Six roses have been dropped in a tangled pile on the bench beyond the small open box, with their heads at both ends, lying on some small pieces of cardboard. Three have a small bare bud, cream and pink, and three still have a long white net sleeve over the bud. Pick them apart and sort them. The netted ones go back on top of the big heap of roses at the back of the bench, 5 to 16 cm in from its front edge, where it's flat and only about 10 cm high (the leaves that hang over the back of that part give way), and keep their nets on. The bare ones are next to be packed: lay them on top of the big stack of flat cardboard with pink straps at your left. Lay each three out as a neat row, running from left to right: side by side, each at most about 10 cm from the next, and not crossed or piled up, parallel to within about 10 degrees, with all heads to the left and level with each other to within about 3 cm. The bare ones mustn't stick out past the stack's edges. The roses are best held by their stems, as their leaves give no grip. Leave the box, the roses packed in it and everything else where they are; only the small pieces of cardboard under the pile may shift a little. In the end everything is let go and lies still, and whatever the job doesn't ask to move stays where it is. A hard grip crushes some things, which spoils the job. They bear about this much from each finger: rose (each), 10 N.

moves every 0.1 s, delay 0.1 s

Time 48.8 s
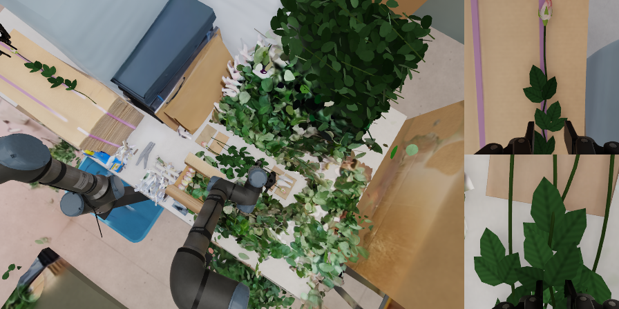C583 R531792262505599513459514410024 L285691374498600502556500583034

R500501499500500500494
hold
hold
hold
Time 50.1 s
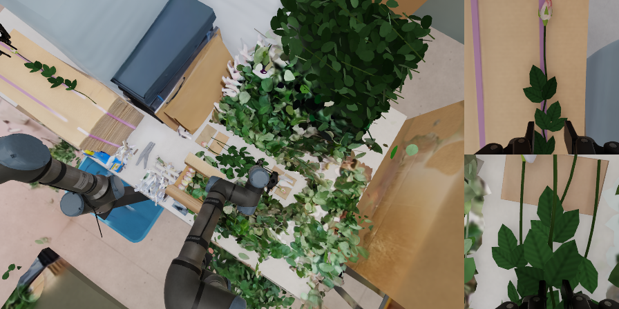C583 R531779262505599513459514410019 L285691374498600502556500583034

R500491502
R500495502
R500498501
hold
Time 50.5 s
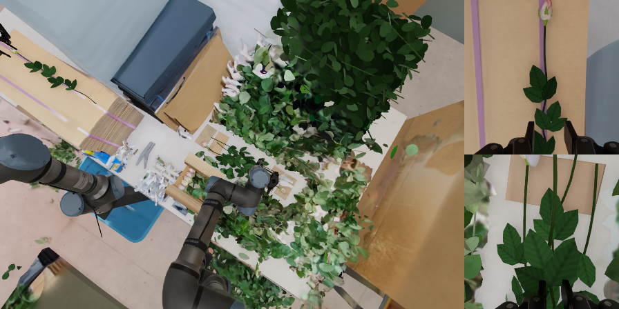C583 R531777262505599513459514410019 L285691374498600502556500583034

hold
R500502500
R500502500
R500502500
R500503500
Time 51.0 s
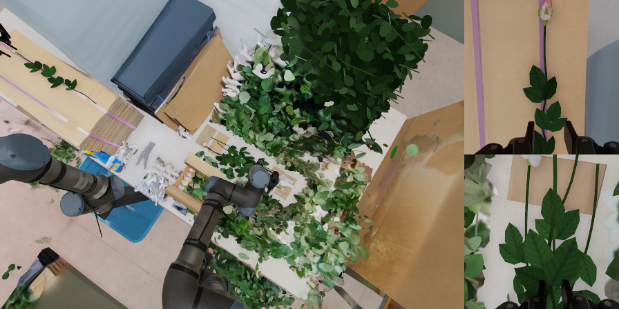C583 R531776262505599514459515410019 L285691374498600502556500583034

R500503499
R500502499
hold
hold
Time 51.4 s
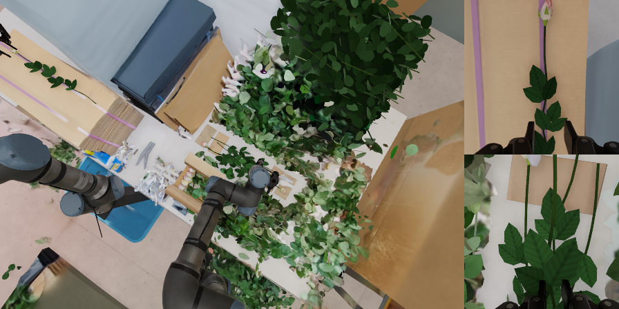C583 R531777262505599513459514410019 L285691374498600502556500583034

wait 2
R500489500
R500477500
R500451501
R501428502
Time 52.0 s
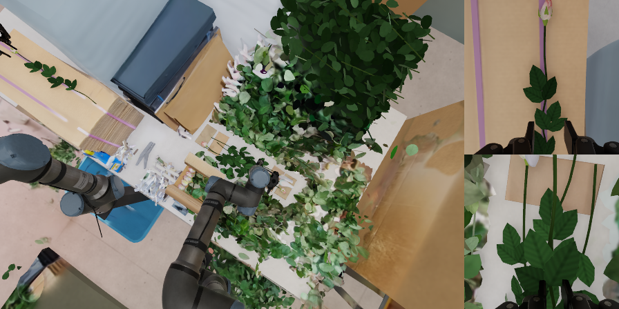C583 R531775262505599513459514410019 L285691374498600502556500583034

R500413502501493500500
R499405502500486500500
R497417503499472500500
R496430503498461500500
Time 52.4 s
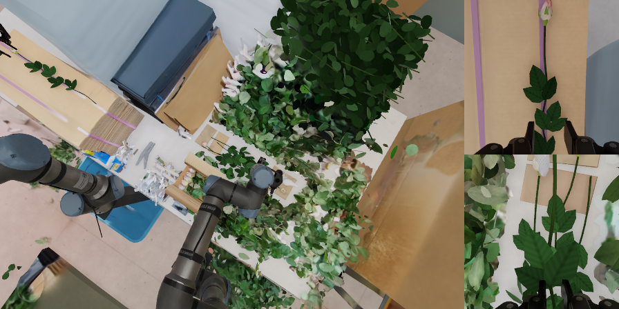C583 R531757262504599513464513408019 L285691374498600502556500583034

R496449505497452500500
R497462506496446499500
R498473508496443499500
R499481509496442498500
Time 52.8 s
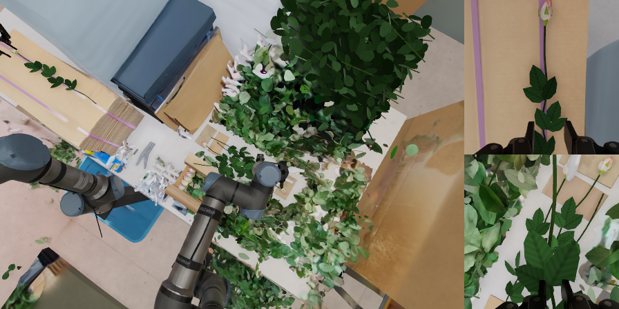C583 R530743263499599510506510401019 L285691374498600502556500583034

R500487511496442498500
R501490512496442497500
R502492515496441497500
R504494518497441496500
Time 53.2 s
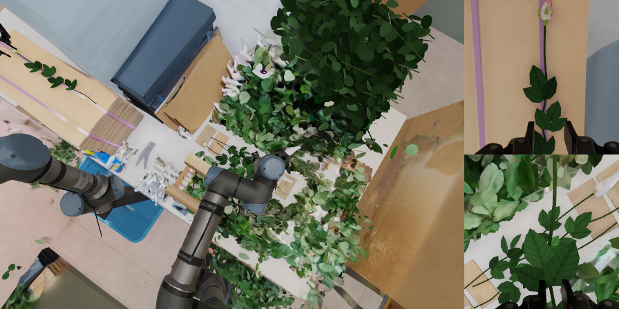C583 R530740266497600506552506415019 L285691374498600502556500583034

R507496522497441496500
R509497525498441495500
R512498529498441495500
R514499532499441495500
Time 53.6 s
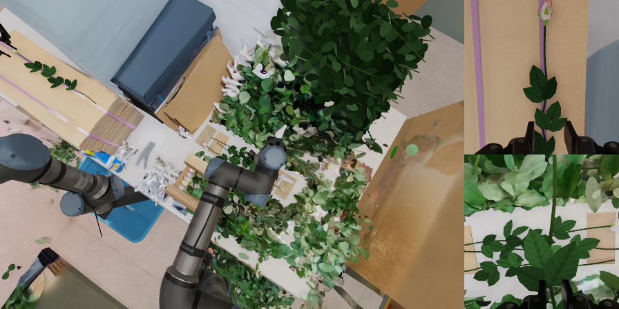C583 R531739270498600503583503444019 L285691374498600502556500583034

R518501538500441495500
R522503543500441495500
R526506549501441495500
R528507553501441495500
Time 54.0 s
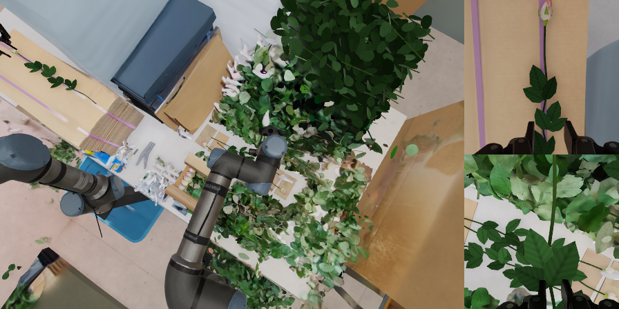C583 R536740278501600502600499491019 L285691374498600502556500583034

R532511558502441495500
R536514563503441495500
R540518567504442495500
R542521569504443496500
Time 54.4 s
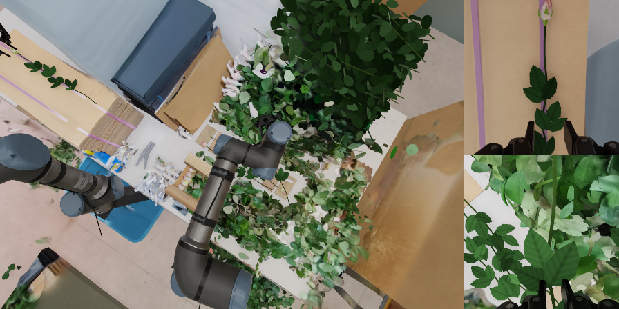C583 R543742292503600504592495540019 L285691374498600502556500583034

R537528562504451496500
R532534554503459497500
R524541539503472498500
R517546528502482499500
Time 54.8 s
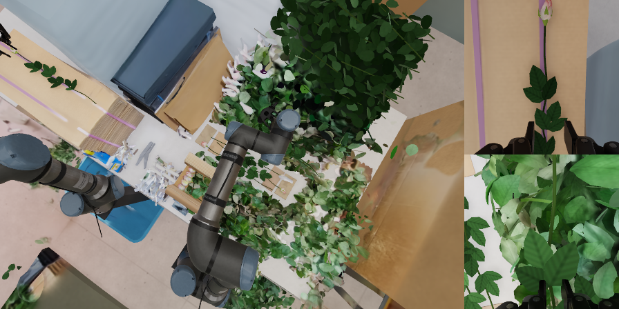C583 R552750308504600509564491576019 L285691374498600502556500583034

R512545518501490500500
R508542512501495500500
R505534507
R503528504
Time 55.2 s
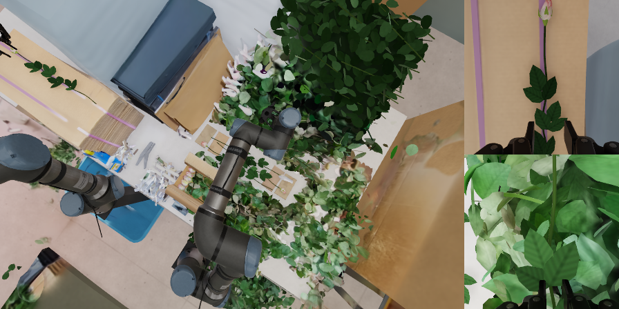C583 R555760312503599510558490581019 L285691374498600502556500583034

R501520502
R501513501
R500508501500500500510
R500505500500500500510
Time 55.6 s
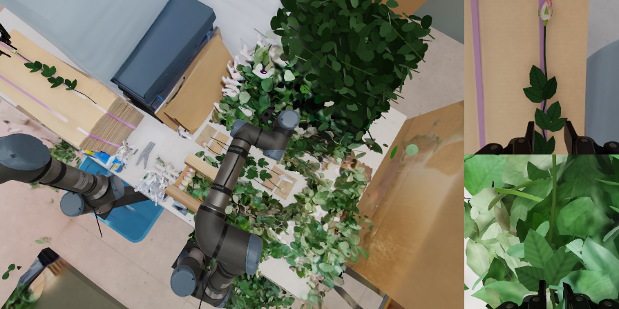C583 R555765313503599511557490581019 L285691374498600502556500583034

R500503500500500500510
R500502500500500500510
R501501500500500500506
hold
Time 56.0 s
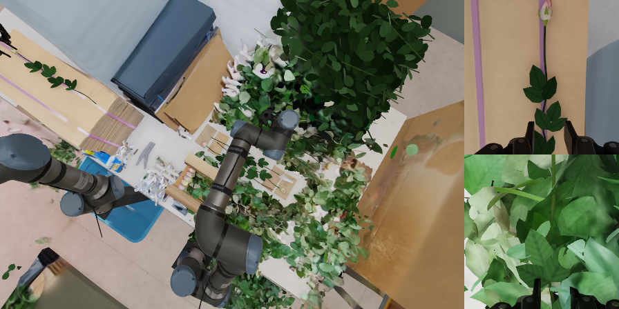C583 R555766313503599511557490581029 L285691374498600502556500583034

hold
hold
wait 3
R499488500
R499477498
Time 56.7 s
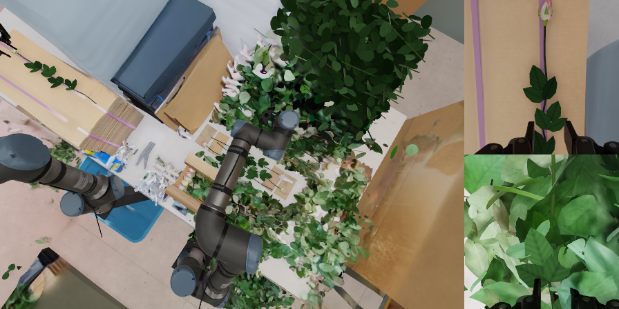C583 R556766313503599511557490581029 L285691374498600502556500583034

R496460492500509500505
R494445487500518500505
R491452481500532500505
R489464477500543500505
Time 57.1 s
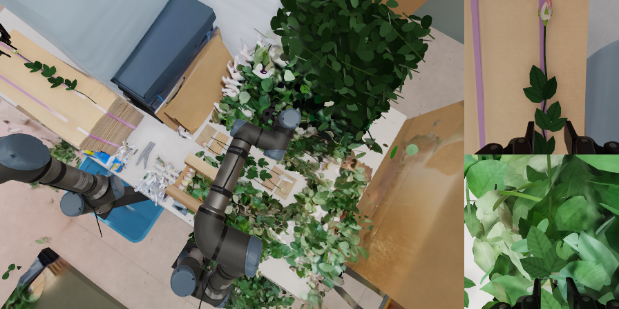C583 R555757311503599510565490576031 L285691374498600502556500583034

R488480475499551501500
R487494473499556501500
R486502473499558501500
R486507473499559501500
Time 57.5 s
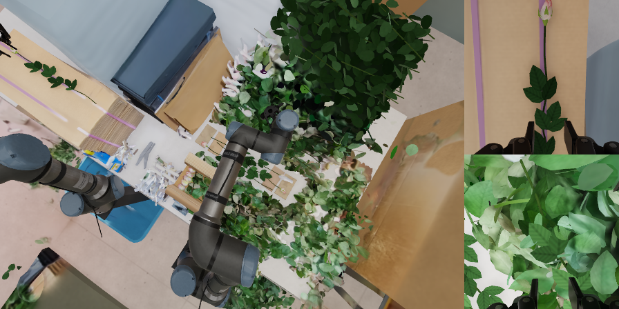C583 R552753305506600507591491542034 L285691374498600502556500583034

R486509474500560501500
R486511474500560501500
R486511474500561501500
R486512474500561501500
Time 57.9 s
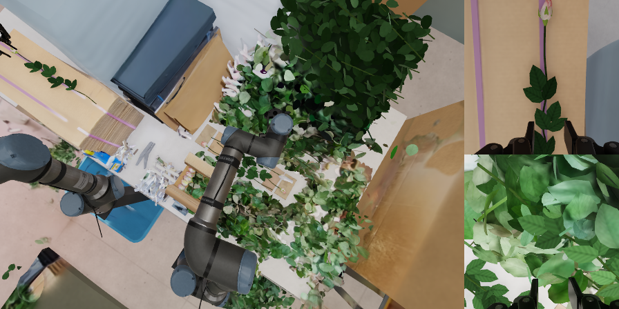C583 R549755299508600503599492493034 L285691374498600502556500583034

R486512473501561501500
R486512473501561501500
R486512473501560501500
R486512473501560501500
